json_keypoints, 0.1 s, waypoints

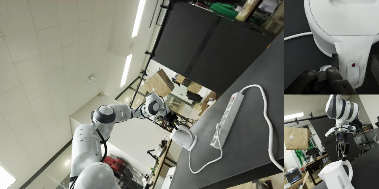R 702 330 177, 1 48 -88, 100 -2 0, 45. Camera -46 -571 345, 68 71 17, 46 -23 -86
{"arm": {"points": [701.1, 271.7, 282.2, 669.7, 330.2, 177.2, 734.6, 328.9, 177.0]}}

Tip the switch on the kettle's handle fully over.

{"arm": {"points": [701.4, 271.7, 283.9, 669.4, 330.0, 178.8, 734.7, 328.8, 178.5]}}
